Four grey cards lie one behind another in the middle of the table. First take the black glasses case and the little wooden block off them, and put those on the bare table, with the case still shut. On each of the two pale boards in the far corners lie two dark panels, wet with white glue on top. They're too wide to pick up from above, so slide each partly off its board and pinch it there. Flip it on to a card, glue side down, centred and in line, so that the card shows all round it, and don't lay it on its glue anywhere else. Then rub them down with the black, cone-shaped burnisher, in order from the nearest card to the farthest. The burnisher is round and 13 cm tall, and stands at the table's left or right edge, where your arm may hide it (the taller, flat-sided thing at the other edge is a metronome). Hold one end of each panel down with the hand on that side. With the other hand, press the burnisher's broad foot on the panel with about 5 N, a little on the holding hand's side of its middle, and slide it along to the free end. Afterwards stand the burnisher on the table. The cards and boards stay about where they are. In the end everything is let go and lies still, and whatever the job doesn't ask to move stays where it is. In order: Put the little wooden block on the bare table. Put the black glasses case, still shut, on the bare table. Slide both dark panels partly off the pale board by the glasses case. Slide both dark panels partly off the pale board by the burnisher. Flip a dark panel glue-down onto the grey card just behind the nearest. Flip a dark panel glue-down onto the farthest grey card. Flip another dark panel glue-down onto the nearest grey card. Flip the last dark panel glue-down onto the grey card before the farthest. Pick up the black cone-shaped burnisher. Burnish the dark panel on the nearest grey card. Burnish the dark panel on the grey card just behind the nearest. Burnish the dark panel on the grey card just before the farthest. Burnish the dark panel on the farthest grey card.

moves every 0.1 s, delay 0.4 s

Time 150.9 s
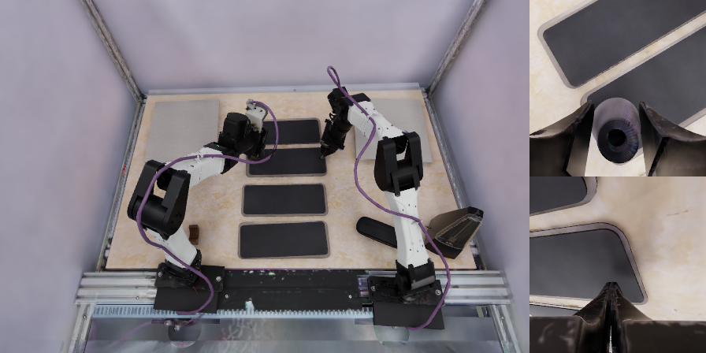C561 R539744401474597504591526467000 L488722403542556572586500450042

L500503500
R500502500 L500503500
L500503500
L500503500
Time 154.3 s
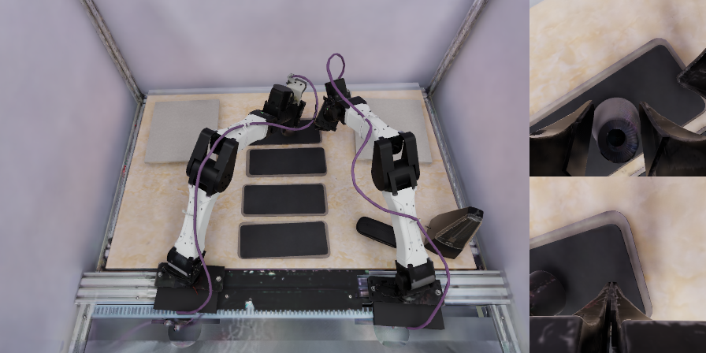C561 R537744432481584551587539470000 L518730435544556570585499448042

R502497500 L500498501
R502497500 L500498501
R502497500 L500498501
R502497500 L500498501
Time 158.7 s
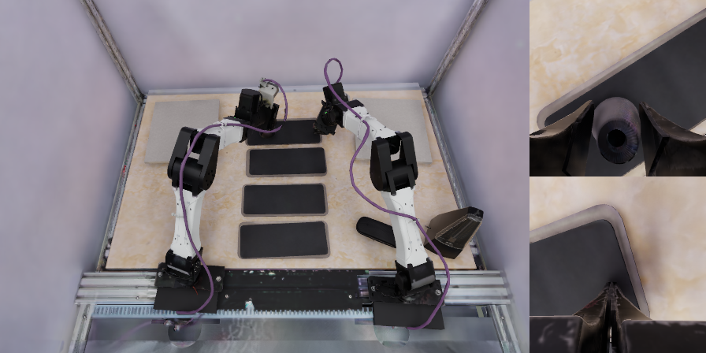C561 R537746431481584550587538469000 L496733436546554571585498447042

R533588438468500483500 L442544475484494512490
R531584441470500484500 L447541477485494511490
R528580444471500485500 L451538478486494511490
R524574450474499487500 L463527482490496508490
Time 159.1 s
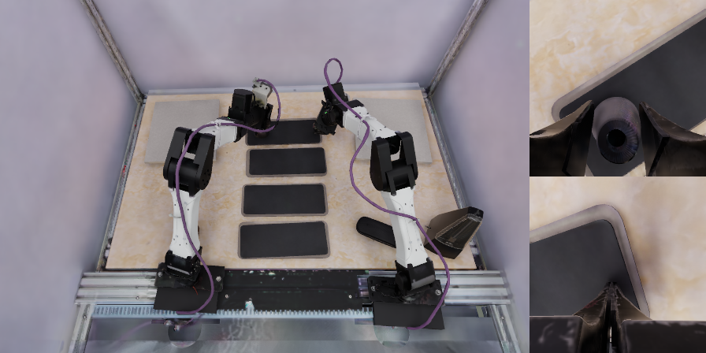C561 R537746431481584550587538469000 L491733436545554571585498448042

R520568456477499489500 L471516487494497506490
R515555465482499491500 L478505491496497504490
R510543475487499494500 L484494495499498503490
R504525488493499497500 L486485495499498503490
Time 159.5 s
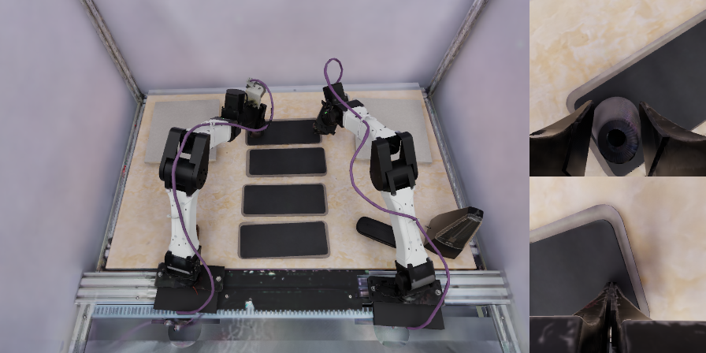C561 R537746431481584550587538469000 L486733436545554571585498447042

R498507500500499500500 L488476494499498503490
R497498502501499500500 L492471495
R497489505502499501500 L498465497
R498485506 L503465499
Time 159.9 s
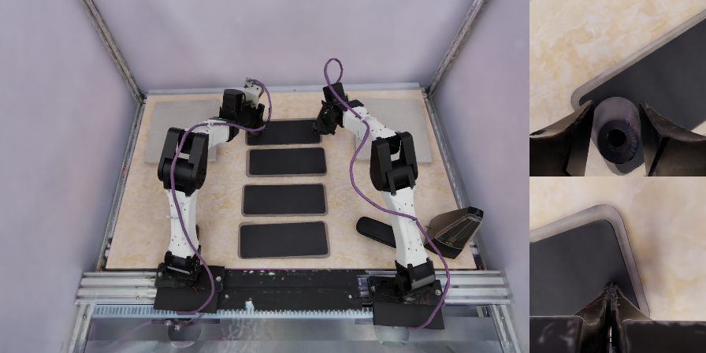C561 R537746431481584550587538469000 L485733436545555571585498448042

R498481506 L505470497
R498483505 L504478496
R498488503 L503483494
R499492502 L501485495
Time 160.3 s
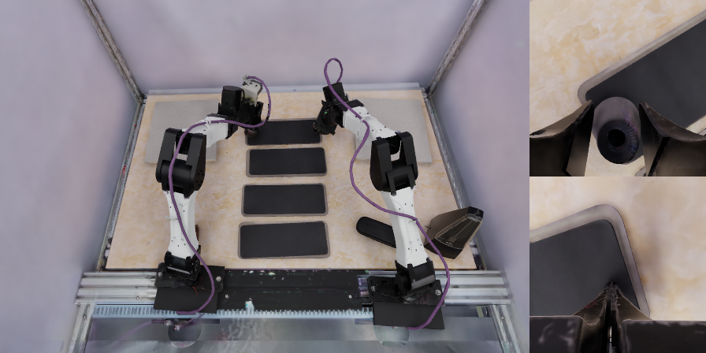C561 R537746431481584550587538469000 L483730436542557571586499449042

R499492502 L500484497
R499491503 L499483497
R498491503 L500483497
R498491504 L500483498
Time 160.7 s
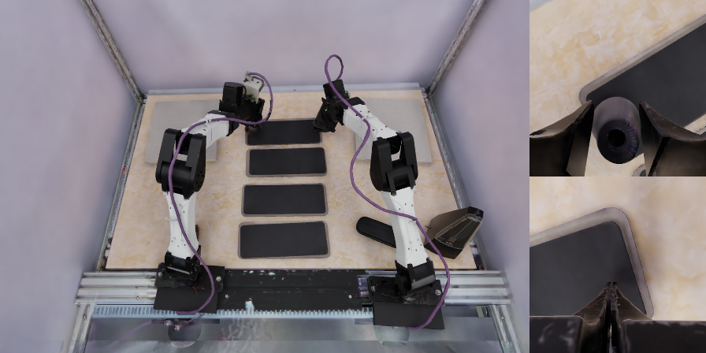C561 R537744432481584551587538469000 L484728436542558570586499450042

R498492503 L500488499
R499495502 L500496499
L500503499
L500505499
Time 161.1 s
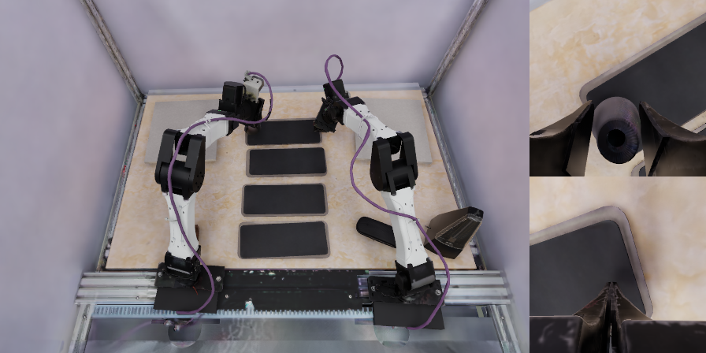C561 R537743432481584551587538470000 L484725435541557571586500450042

L501505499
L501504500
L501504500
L500504500
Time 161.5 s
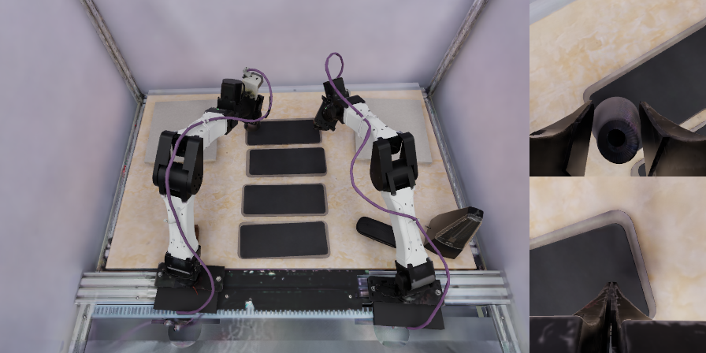C561 R537742432481583552587539470000 L484722435542556572586500450042

L499504500
L500504500
L500504500
R502493493501500500500 L498497493499499500490
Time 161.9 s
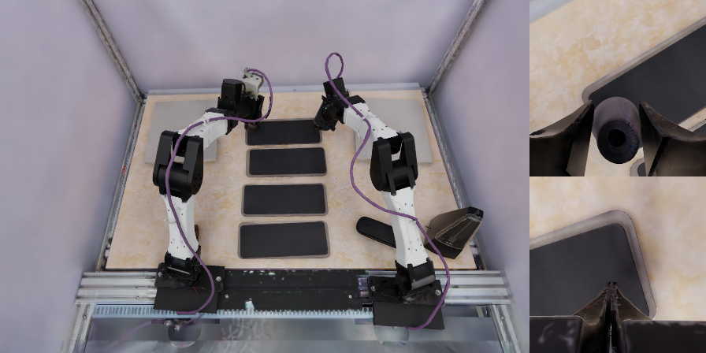C561 R537742432481583552587538470000 L484722435542556572586500450042

R504486487502499501500 L496489486499498500490
R516476469502499501514 L484482470500493499490
R525463459503498501509 L473474455501489499490
R537459453504498501528 L456476445502484498490
R546459455504498501519 L446480447503480498490
R551467457503499501536 L438494446502478498490
R552477455501500500523 L432505447500476499490
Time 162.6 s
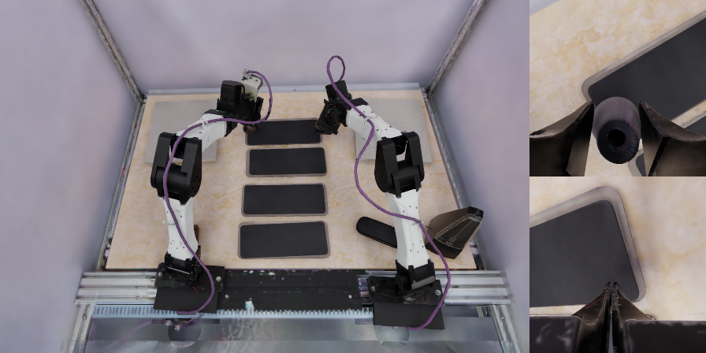C561 R540739422481585548588537470011 L481722427538558572588500453042

R541487463500500500524 L431509446499476499490
R530493471500500500511 L433507445499476499490
R514500485499499500507 L436505445500477499490
R503508490497498500500 L437506443499478499490
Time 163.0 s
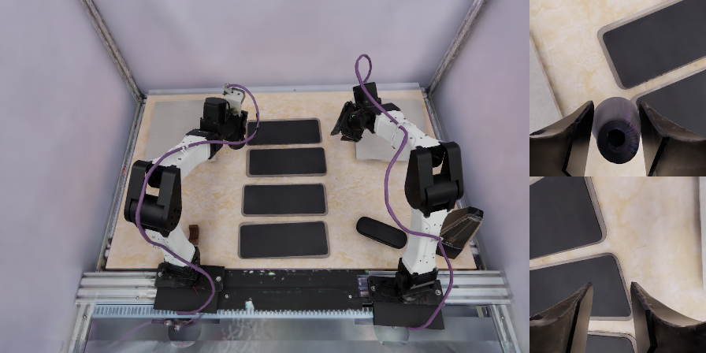C561 R555725409480583552588539471043 L468716410528557577594500465042

R498512493497498500500 L439508448500479499490
R498513494496499500500 L442510453501480499490
R498513494496499500500 L457521468502485499490
R498513494497500500500 L472531480502489499490
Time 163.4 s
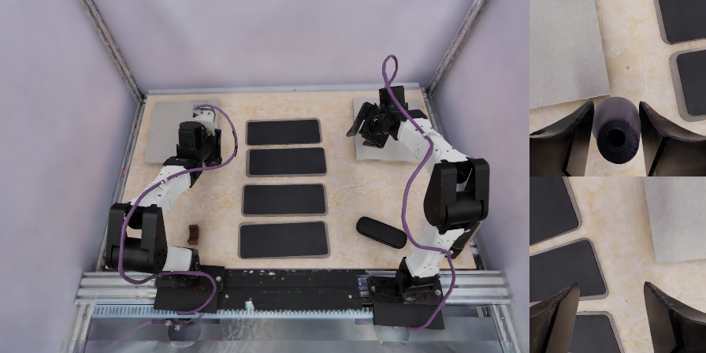C561 R566719402482582555587539470060 L448716393510556582599500487042

R498512495497500500500 L487542490499495499490
R499510496 L494544496499497499490
R498504501 L496536499499498499490
R498503502 L497528500
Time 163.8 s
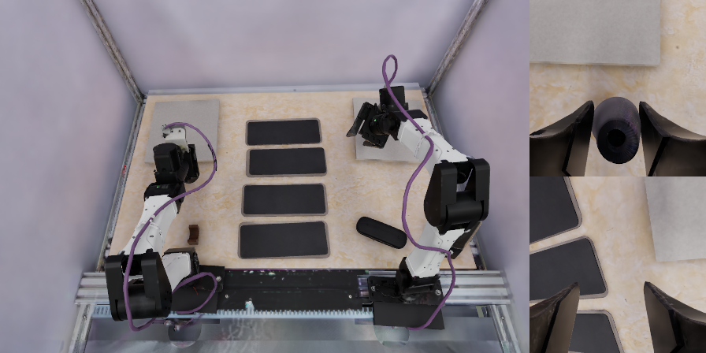C561 R565719402481582554587539471060 L431717380494552585600500507042

R498503501 L497518500501498499490
R498503502 L497515500501498499490
R498503501 L497513499
R498503501 L497513498498498499490
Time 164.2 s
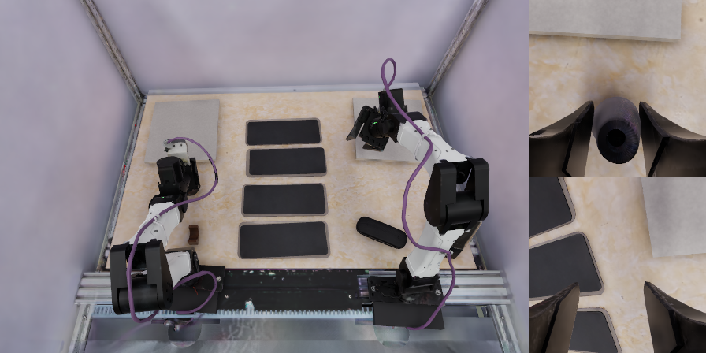C561 R566721400481583552587538470060 L430731377492556582600500509042

R499502501 L497511497
L497509497
L498508497499498499514
L498508497499498499511
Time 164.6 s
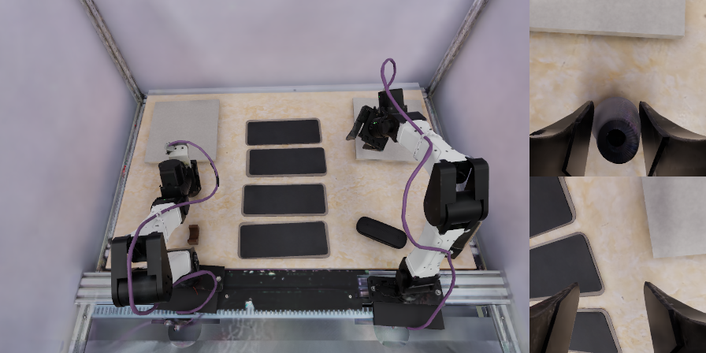C561 R565721401481583552587538470060 L430733377492555583600500509042

L498508497499498499509
L498508497
L498508496
L498505497
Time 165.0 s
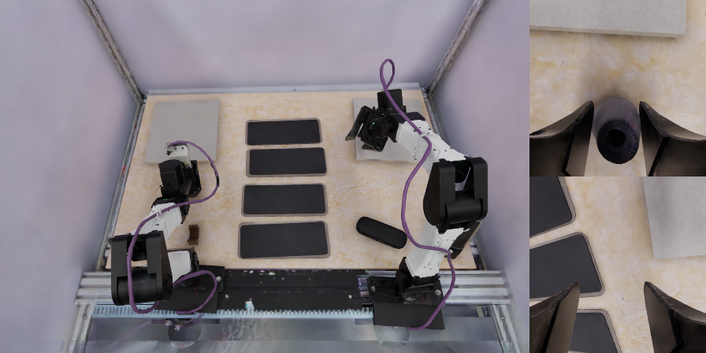C561 R565722401481583552587538470060 L430733378492555583600500509053

L499504496498500500526
L500506495497500500526
L501504490494500499526
L502502483492500499508
